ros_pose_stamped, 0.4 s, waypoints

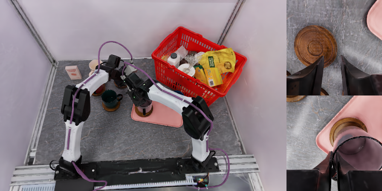R 319 -10 113, 35 23 -91, 53 -85 0, 5. L 501 69 67, 37 -48 -79, -89 -43 -16, 29. Camera -138 -13 967, 51 -3 -86, -5 -100 1
right_pose: {position: {x: 0.3189, y: -0.0097, z: 0.1129}, orientation: {x: -0.939, y: -0.271, z: -0.204, w: 0.061}}
right_gripper: {position: 0.0054}
left_pose: {position: {x: 0.5009, y: 0.0685, z: 0.0672}, orientation: {x: 0.788, y: -0.526, z: 0.304, w: 0.103}}
left_gripper: {position: 0.0295}

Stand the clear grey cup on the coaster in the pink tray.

right_pose: {position: {x: 0.3204, y: -0.0076, z: 0.1044}, orientation: {x: -0.939, y: -0.261, z: -0.215, w: 0.058}}
right_gripper: {position: 0.0000}
left_pose: {position: {x: 0.5009, y: 0.0684, z: 0.0699}, orientation: {x: 0.786, y: -0.526, z: 0.307, w: 0.103}}
left_gripper: {position: 0.0298}
